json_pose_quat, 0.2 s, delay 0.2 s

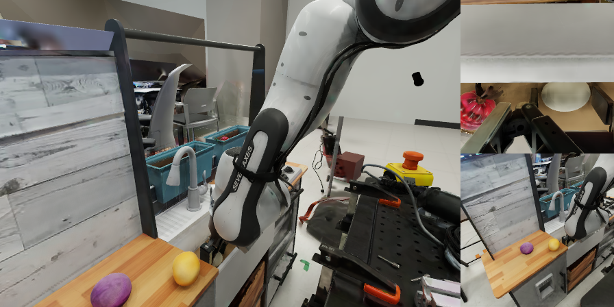R 650 35 32, 23 0 -97, -5 100 -1, 61. Camera 299 455 542, 55 -76 -34, -81 -58 0
{"arm": {"position": [0.650, 0.035, 0.032], "rotation": [0.117, -0.027, 0.993, -0.004], "gripper": 0.061}}

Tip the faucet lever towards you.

{"arm": {"position": [0.651, 0.035, 0.033], "rotation": [0.112, -0.027, 0.993, -0.003]}}
